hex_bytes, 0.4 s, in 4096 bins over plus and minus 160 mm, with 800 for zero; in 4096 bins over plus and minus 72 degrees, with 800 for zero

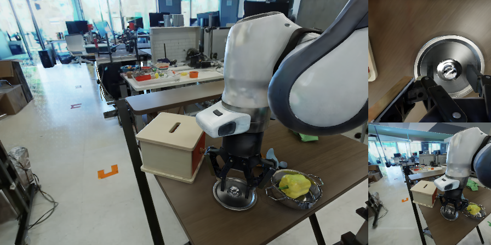R 108 341 326, 0 100 0, 92 0 -40, 50. Camera 356, -1 46 89, 100 2 0

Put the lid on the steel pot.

7FB7FF7FD800803804E3C
